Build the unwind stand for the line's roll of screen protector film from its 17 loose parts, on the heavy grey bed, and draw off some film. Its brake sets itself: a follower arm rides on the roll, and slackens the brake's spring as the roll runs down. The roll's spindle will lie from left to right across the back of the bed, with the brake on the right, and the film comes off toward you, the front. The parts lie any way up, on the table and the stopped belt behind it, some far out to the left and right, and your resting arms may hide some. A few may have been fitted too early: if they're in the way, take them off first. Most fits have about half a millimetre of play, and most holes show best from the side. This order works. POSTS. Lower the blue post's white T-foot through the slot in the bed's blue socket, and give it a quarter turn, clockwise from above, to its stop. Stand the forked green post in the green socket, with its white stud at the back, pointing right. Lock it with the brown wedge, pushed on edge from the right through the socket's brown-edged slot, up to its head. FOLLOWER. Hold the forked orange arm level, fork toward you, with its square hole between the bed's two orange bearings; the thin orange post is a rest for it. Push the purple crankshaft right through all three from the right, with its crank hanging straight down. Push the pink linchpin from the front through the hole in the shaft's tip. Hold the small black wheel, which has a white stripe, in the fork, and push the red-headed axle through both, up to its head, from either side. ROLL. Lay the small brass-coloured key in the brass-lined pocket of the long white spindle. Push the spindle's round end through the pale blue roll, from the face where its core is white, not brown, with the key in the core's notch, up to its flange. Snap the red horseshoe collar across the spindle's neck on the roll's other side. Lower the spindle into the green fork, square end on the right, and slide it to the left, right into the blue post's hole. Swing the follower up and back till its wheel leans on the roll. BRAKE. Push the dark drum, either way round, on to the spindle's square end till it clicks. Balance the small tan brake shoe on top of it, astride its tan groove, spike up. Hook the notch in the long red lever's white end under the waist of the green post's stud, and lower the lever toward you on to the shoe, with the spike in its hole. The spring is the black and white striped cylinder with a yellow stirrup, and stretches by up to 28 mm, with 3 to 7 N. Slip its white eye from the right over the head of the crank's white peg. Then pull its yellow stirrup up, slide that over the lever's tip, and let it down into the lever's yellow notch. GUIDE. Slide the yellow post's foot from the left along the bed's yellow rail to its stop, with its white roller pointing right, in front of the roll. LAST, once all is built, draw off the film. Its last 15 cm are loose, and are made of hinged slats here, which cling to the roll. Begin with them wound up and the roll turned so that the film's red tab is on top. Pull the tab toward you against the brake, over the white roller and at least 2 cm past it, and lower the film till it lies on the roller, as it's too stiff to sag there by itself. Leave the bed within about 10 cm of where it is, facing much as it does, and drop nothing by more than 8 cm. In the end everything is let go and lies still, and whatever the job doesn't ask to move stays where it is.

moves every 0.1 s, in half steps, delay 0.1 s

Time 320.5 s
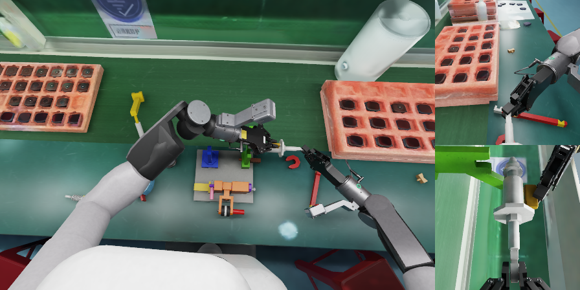C571 R565666312431500573501400500009e610619199 L544658309585553497497500400007e427646263

L498508500
L498510502
L498510502
L498510500
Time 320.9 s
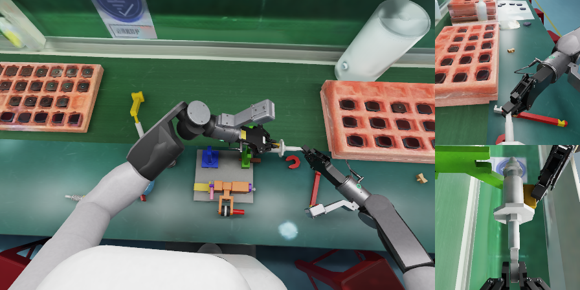C571 R565666312431500573501400500009e610619199 L544659309585553497497499400007e426646262

L500510500
L498512500
L498508500
L498506500
